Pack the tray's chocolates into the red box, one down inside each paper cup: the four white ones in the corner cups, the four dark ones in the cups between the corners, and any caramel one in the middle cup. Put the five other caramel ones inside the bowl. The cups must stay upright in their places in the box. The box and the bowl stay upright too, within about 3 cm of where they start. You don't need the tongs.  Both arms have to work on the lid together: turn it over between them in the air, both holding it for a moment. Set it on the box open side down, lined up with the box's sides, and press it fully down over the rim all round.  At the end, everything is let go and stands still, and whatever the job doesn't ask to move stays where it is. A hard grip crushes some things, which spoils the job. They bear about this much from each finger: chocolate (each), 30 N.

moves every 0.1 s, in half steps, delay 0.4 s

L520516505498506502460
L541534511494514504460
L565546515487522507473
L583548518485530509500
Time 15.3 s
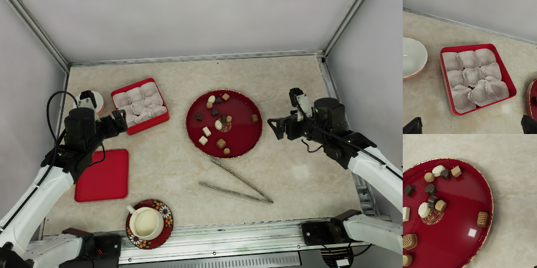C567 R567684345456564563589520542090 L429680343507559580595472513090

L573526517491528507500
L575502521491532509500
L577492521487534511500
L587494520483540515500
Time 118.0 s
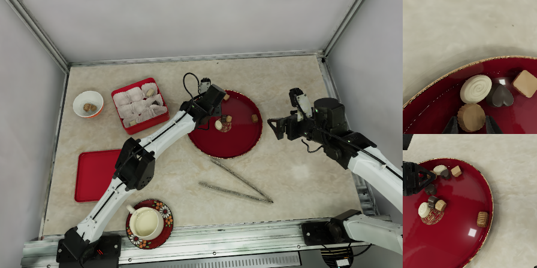C567 R567685345456564563589520542090 L511724379516576563598480499024

L498508496
L496508496
L498508496
L498508496
L496508496
L498508496
L498506496
L498506496
L498506496
L498506496
L498506496
L496506498
L498506496
L498506496
L498506498
L496506498
L498506498
L497480492
L495456488
L483420489500498500500
L470380492504496498500
L444358504508492495500
L455362515513494491500
L472364530521494485500
L470342550529494480500
L487354541529498480500
L499358538529500480500
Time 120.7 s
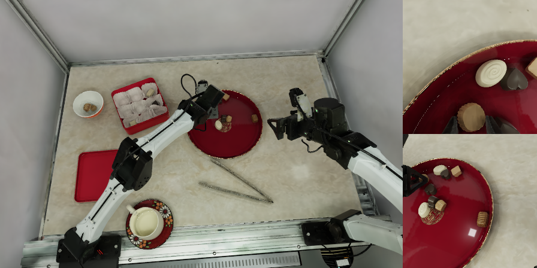C567 R567685345456564563589520542090 L503723374509583555599488502024

L513360541532500478500
L497354544532504478500
L497360542529504480500
L499360542529504480500
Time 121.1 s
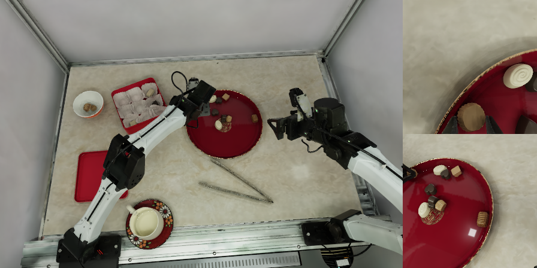C567 R567685345456564563589520542090 L497720376506583555599489505024

L505360546532500478500
L487356549531502480500
L495360544531504480500
L499360542531504480500
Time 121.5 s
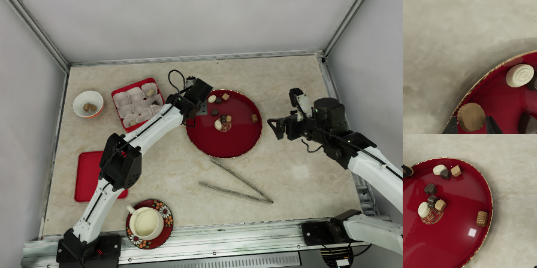C567 R567685345456564563589520542090 L495718376507583555599488504024

L509364543531502480500
L499358544531506480500
L505362540531506480500
L505362538531504480500
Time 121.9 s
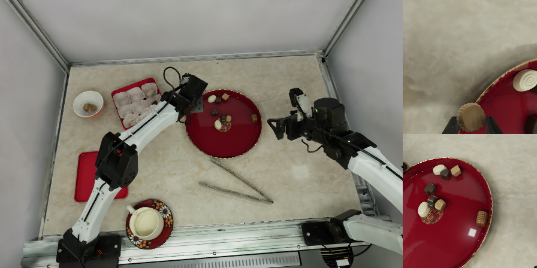C567 R567685345456564563589520542090 L490716378507583555599489504024

L483354545531506482500
L491360541531508482500
L471356546529512486500
L481358545531510484500
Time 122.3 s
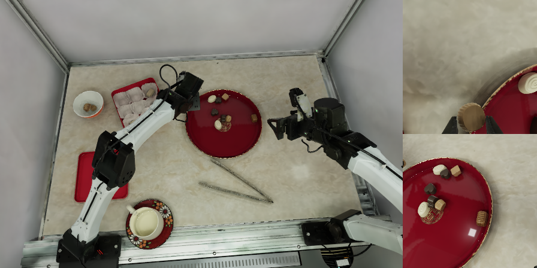C567 R567685345456564563589520542090 L488715379507583555599489503024

L471358544529512486500
L457360541529516488500
L471366536529514488500
L457366539529516490500
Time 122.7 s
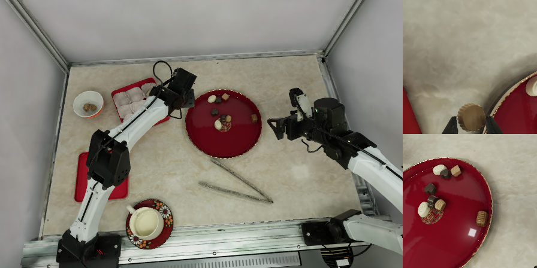C567 R567685345456564563589520542090 L482712381508584554599489501024

L455364541531518490500
L443370538531524492500
L429374537531524492500
L429372541533524492500
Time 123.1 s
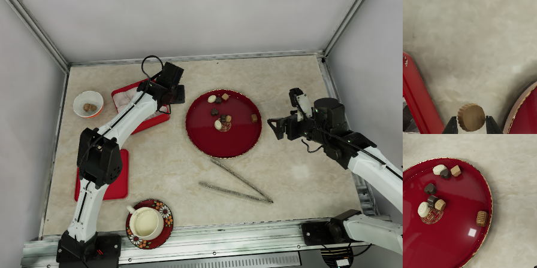C567 R567685345456564563589520542090 L474710383509584553600491497024

L431372543537526490500
L437374542539530491500
L441378538539530493500
L439376538541530493500
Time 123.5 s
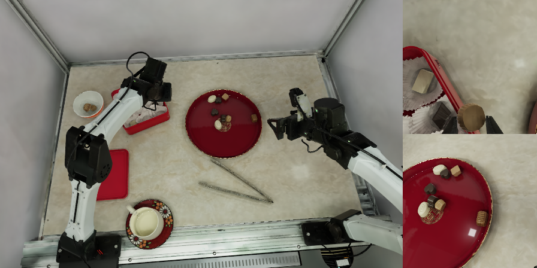C567 R567685345456564563589520542090 L460709383511586549599492490024

L437376538540530495500
L437378536540530495500
L434376534540530497500
L432380527540530497500
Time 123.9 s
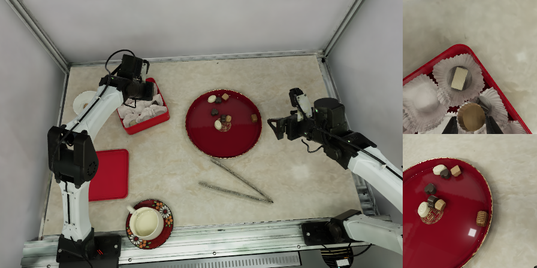C567 R567685345456564563589520542090 L447708384516587547598492482024

L434384524538530499500
L433386519538528499500
L431388515536526500500
L433392509534524500500
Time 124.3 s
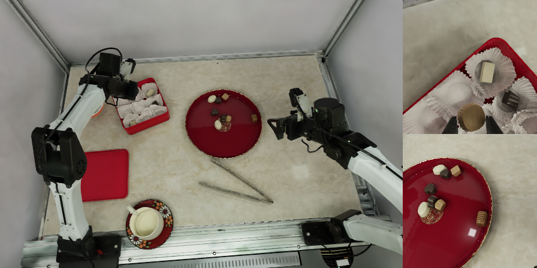C567 R567685345456564563589520542090 L433707384520586546596493472024

L431396505534522500500
L430400503534520500500
L434404503532520502500
L434418503532514502500
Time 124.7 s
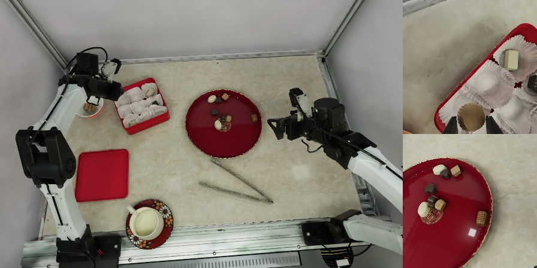C567 R567685345456564563589520542090 L420707383523586546593493465024

L436432504534510502500
L444442504534506502500
L459456517536504502500
L471456536540504503500
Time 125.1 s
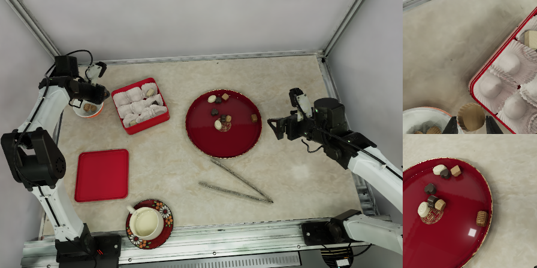C567 R567685345456564563589520542090 L407707379525586545592494461024

L483454545542504503500
L488442551542506503500
L490442553542504503500
L492442554540504503500
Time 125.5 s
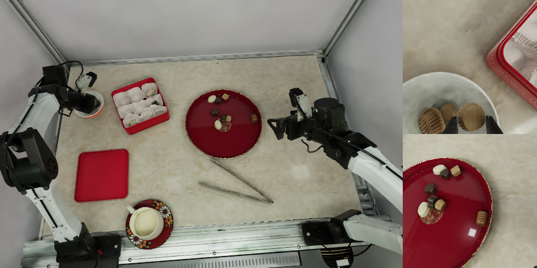C567 R567685345456564563589520542090 L399716373524588542592492463024

L494448552538504503500
L497448550534506502500
L497450548532506502500
L499456544530506500500
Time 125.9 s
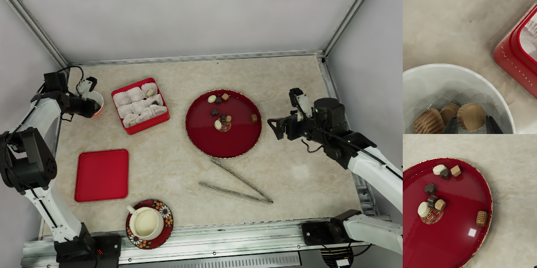C567 R567685345456564563589520542090 L398720373524586545593494463024

L499462540528504500500
L499464540526504500500
L499464540526504500500
L497466538524504500500
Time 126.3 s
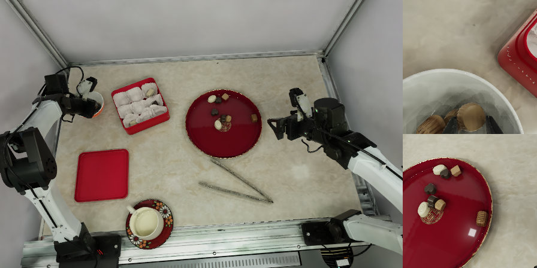C567 R567685345456564563589520542090 L397720374523585548592496462024

L500464534522504500500
L500464532522504500500
L500464530520504499514
L500464530520504499508
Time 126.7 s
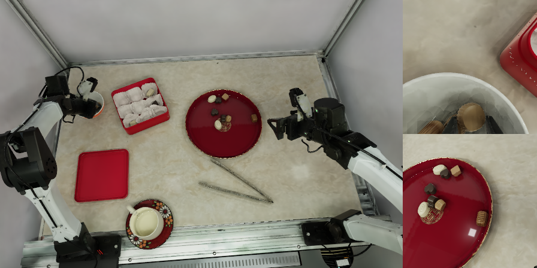C567 R567685345456564563589520542090 L397721375523584550592497462024

L500462530520504499505
L500462530520504499500
L500464528518504499500
L498466524516504499500
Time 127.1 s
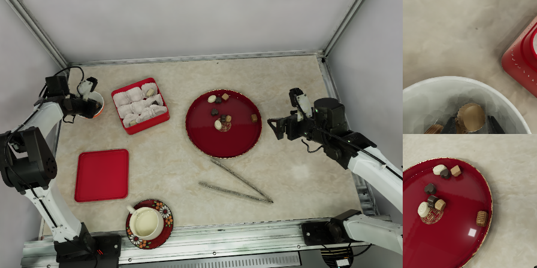C567 R567685345456564563589520542090 L397721376523583551592497462035

L497470520514502501500
L497474516510502501500
L497478512508500503500
L498480506
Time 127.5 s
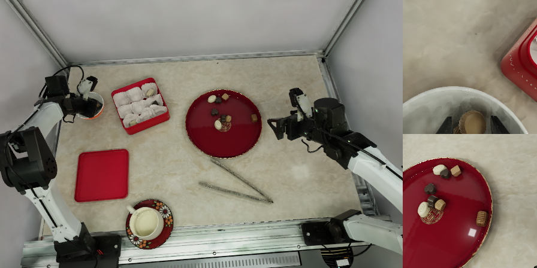C567 R567685345456564563589520542090 L398720377525581553592498461033

L498482506
L498484504
L498484504
L498484504
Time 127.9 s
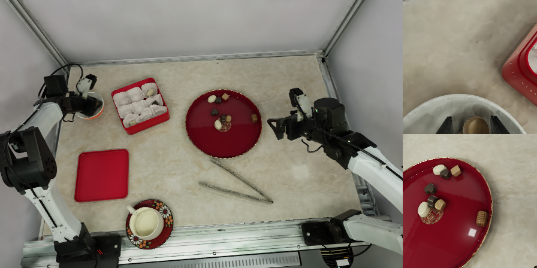C567 R567685345456564563589520542090 L397719379525579556592499460033

L500486502
L498486502
L498490502
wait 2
L500504500
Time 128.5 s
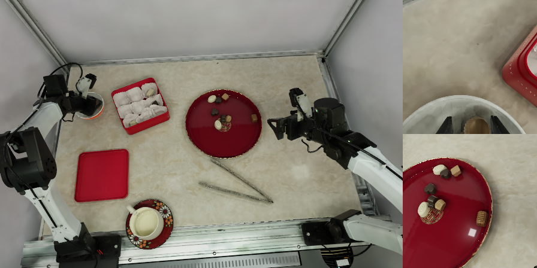C567 R567685345456564563589520542090 L397718379525579557592500460033

L500504500
L500504500
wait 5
L500504498
L502504498
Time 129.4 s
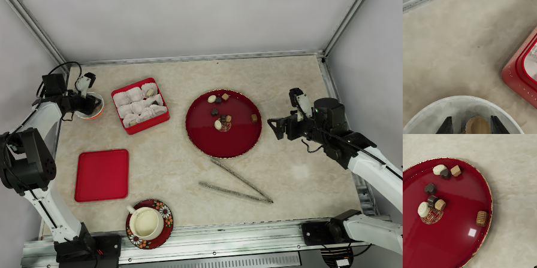C567 R567685345456564563589520542090 L397717379524578557592501460033

L500504498
L502504498
L500504498
L500488498
L500474500
L500436500
L502404500
L526386502502506500508
L550380505502510500508
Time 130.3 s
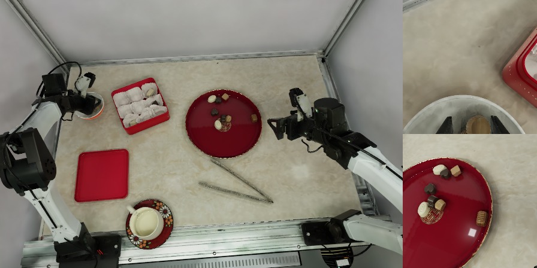C567 R567685345456564563589520542090 L397716379524579556592500460033

L576414505500514498506
L600456503496518498500
L600492497492518497500
L596506497490516497500
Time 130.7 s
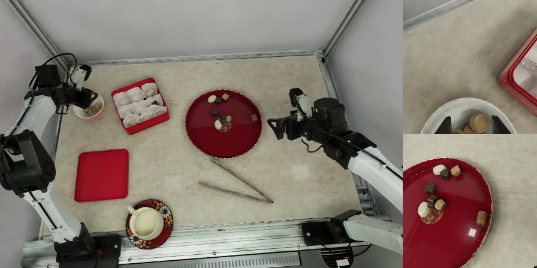C567 R567685345456564563589520542090 L397702382524578558592502460040

L588502504494514500500
L582508510494512500500
L586518508494512500500
L590530506490512497500
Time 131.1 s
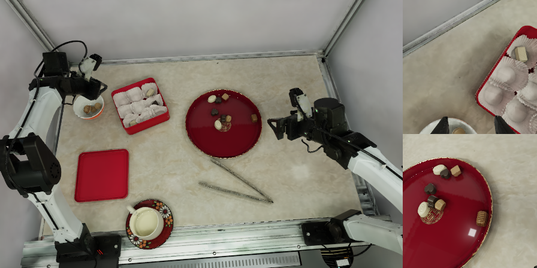C567 R567685345456564563589520542090 L413695383530578555586502450040

L586538504488510497500
L588536502488510499500
L588532500490512499500
L584528498492510499500
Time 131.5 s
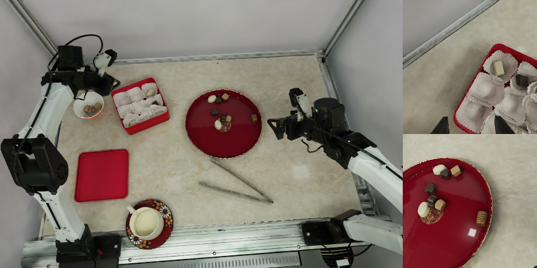C567 R567685345456564563589520542090 L426691385534577554582504443040

L586528496492512499500
L589532494492510499500
L585532494490510499500
L587534490490510501500
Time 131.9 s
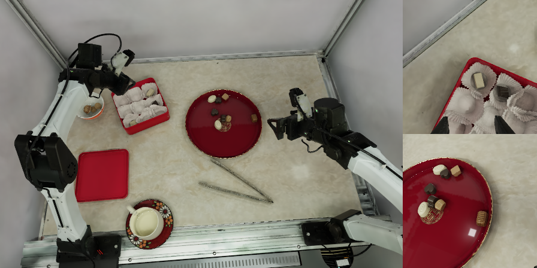C567 R567685345456564563589520542090 L440691385539577551577503437040

L589534488490512501500
L583534488492510501500
L585538484490510501500
L587542482490510501500
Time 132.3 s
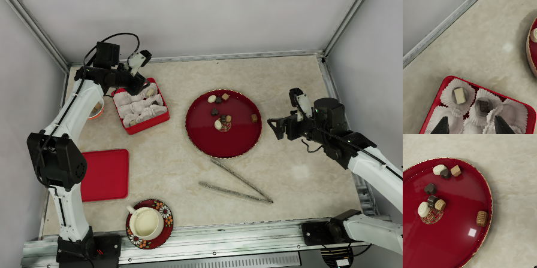C567 R567685345456564563589520542090 L454691384542577547572503431040

L581542484492510501500
L584548480492510501500
L584554476492512501500
L580554479492510501500
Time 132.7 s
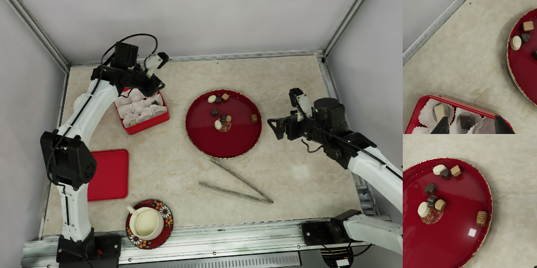C567 R567685345456564563589520542090 L467691382546577544567503426040

L582558478494510502500
L582560478494510502500
L578558479496510500500
L579564481498510500500
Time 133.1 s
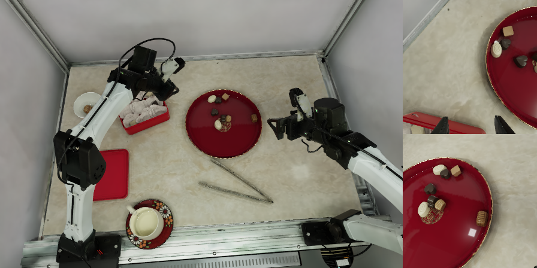C567 R567685345456564563589520542090 L480694378548578539561502421040

L577566483498510500500
L573564485500510500500
L555556492498506500500
L544550495500504498500
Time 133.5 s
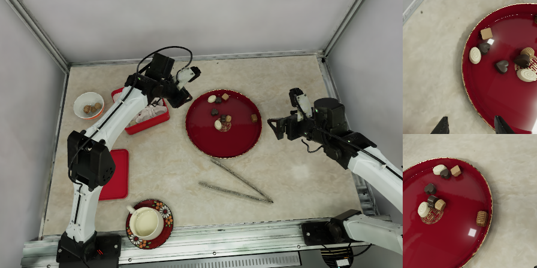C567 R567685345456564563589520542090 L492699373550579534555501417040

L536546498500502498500
L532544500502502498500
L530552496
L529558492496504500500
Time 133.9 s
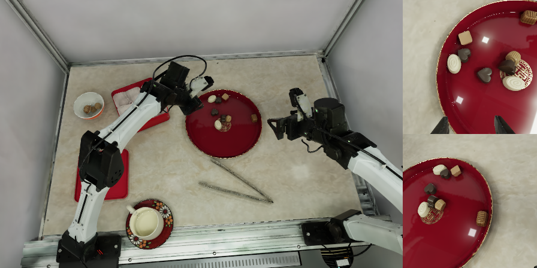C567 R567685345456564563589520542090 L501705369552580530550500414040

L525560490494502502500
L521562489494502502500
L519560489494502502500
L521556489
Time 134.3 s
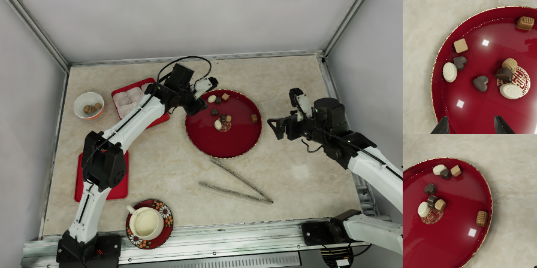C567 R567685345456564563589520542090 L505705370554578532549502413040

L519556489
L513558491494502502500
L509558491494500504500
L505556492492500503500
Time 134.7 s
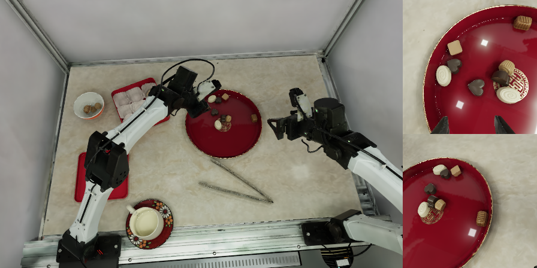C567 R567685345456564563589520542090 L507706369554578531548502412040

L503554492492500503500
L503554492492500503500
L503550492494500504500
L503532492
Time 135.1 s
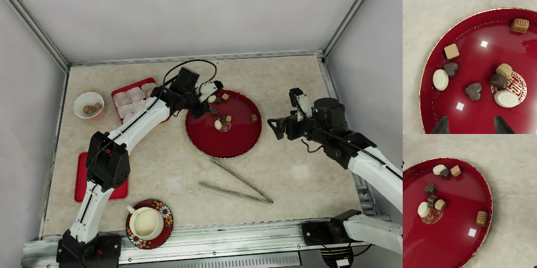C567 R567685345456564563589520542090 L508707369555578532547502412040

L504510496
L504492502
L502488506
L500488506
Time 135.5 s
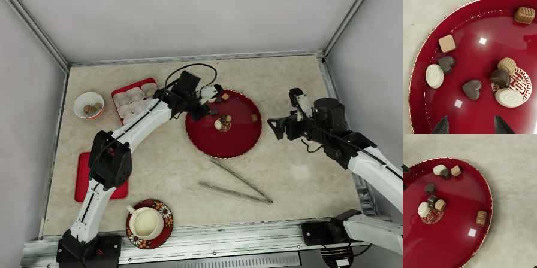C567 R567685345456564563589520542090 L508715367553580528547500412040

L498490504
L498490502
L498490504
L498492502
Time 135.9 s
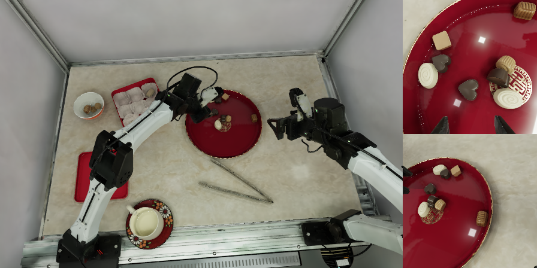C567 R567685345456564563589520542090 L509715367553580529547500412040

L498492502
L498492502
L498492502
L500492502
L500492502
L500492500
L500492500
L502492500
L500492500
L500492502
L506504506500508500500
L511516511500518500500
L519532515500522500500
L521566509496526502500
L509588493488520505500
L505594486485514507500
L503578488486510505500
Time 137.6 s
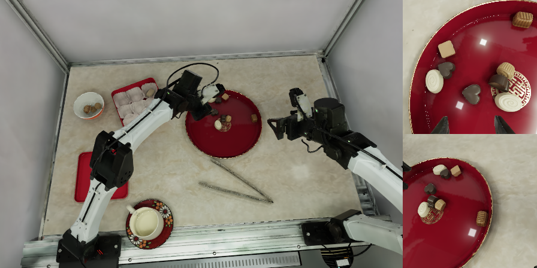C567 R567685345456564563589520542090 L511709371556577531544504410040

L510560495492508501500
L512554497492508499500
L511558491492508501500
L511556491492508499500
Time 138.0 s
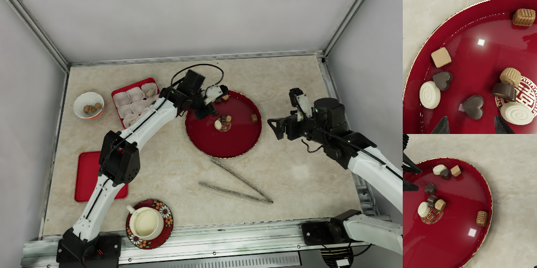C567 R567685345456564563589520542090 L513717371556579526539503408040

L511556489492508501500
L513556491492508501500
L515554491492508499500
L509552489492506501500
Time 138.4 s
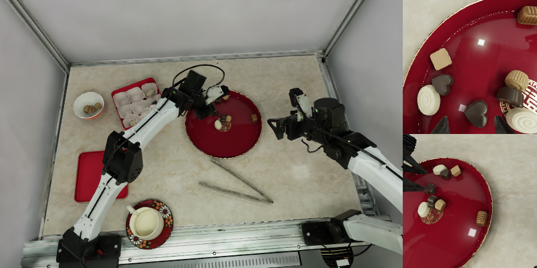C567 R567685345456564563589520542090 L514719373556578527539504408040

L503552482490506501500
L503546482490506501500
L503546482490506501500
L503546482490506501495
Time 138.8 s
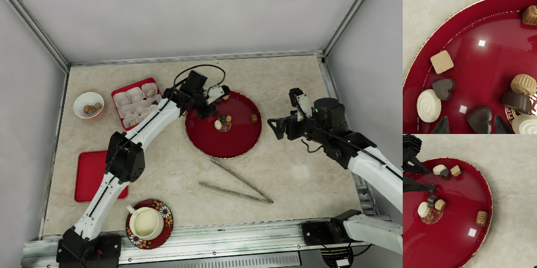C567 R567685345456564563589520542090 L515721374556578527539504408040

L503546484490506501495
L503546484490506501494
L501538486492504501494
L501520492496504502494
L502498496500502500494
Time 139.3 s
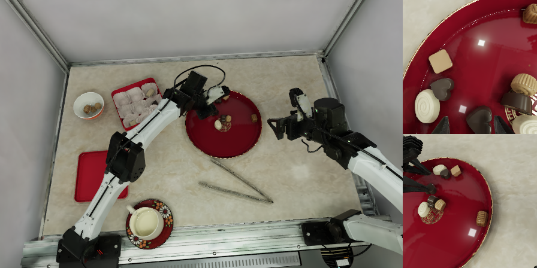C567 R567685345456564563589520542090 L515722374557578526538503408036

L500498498500502500494
L500498498500500500494
L500498498500500500495
L500498500500500500507
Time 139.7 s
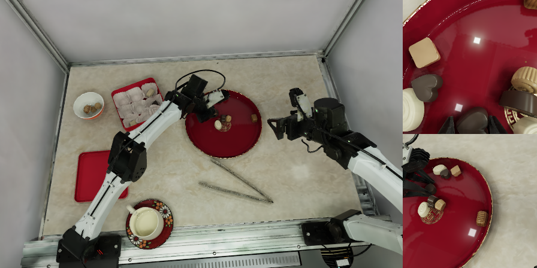C567 R567685345456564563589520542090 L515727372557579522537500407030

hold
hold
hold
hold
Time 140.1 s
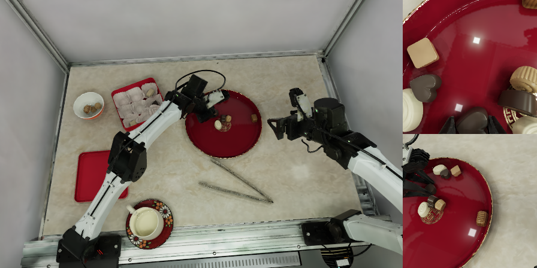C567 R567685345456564563589520542090 L515727372557579522536500407029

L496480498502500500500
L494462498504500498500
L484426497508498495500
L474388498511498493500
L453360517515494493500
L466364530519494489500
L445362542517490491500
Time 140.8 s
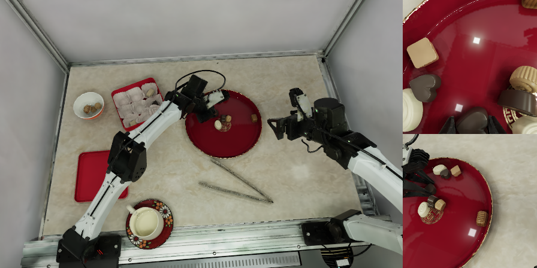C567 R567685345456564563589520542090 L515727371557579522536500407029

L425386545514490497500
L411404544512490503500
L411402544514490503500
L411396544520492503500
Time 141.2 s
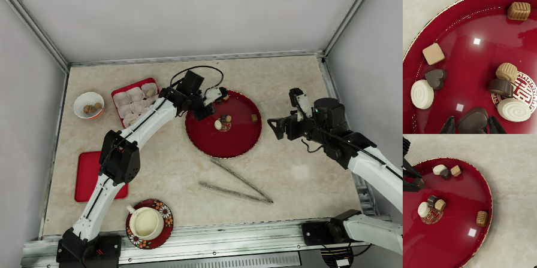C567 R567685345456564563589520542090 L511714371558577525537502407029

L413390544524494504500
L413390544528494504500
L405404544526494508500
L399420541523494512500
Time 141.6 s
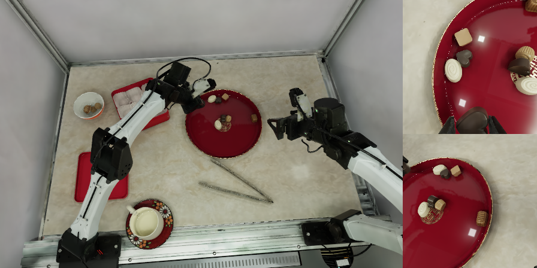C567 R567685345456564563589520542090 L498711376554580526541502409029

L397436539521492513500
L393444535519492515500
L390444531517492517500
L392444527515492517500
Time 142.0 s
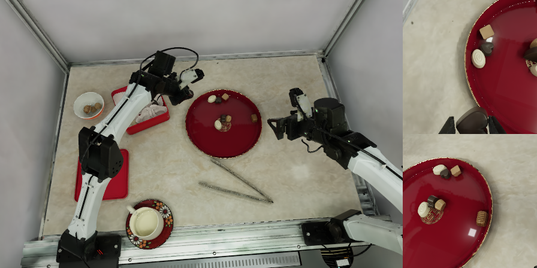C567 R567685345456564563589520542090 L487702381552579533542510410029

L390446525513492519500
L388448522513492521500
L390446523513492521500
L390448525513490519500
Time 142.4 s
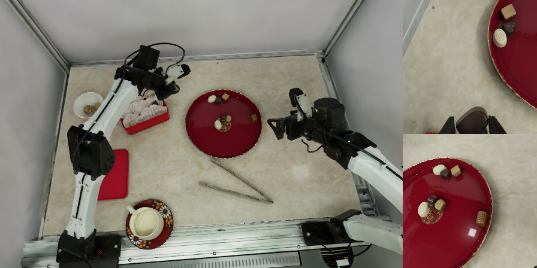C567 R567685345456564563589520542090 L474702385547581536543515411029

L388452522511490519500
L394460521511490519500
L398468519511490517500
L403480515509488515500
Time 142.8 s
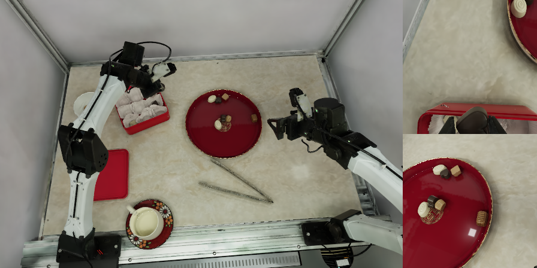C567 R567685345456564563589520542090 L460702387540584536544517412029

L409494512507486513500
L413506508505486510500
L433508511503488508500
L453504517503490508500
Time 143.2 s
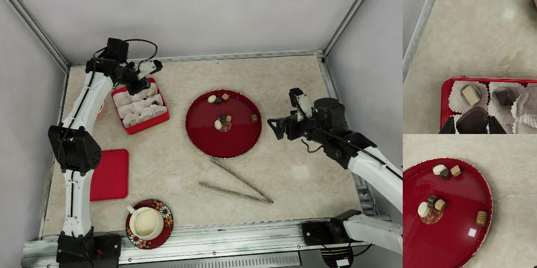C567 R567685345456564563589520542090 L447702389534586538545520413029

L470508522508494507500
L481526521506496506500
L481532517506496506500
L481546513504494506500
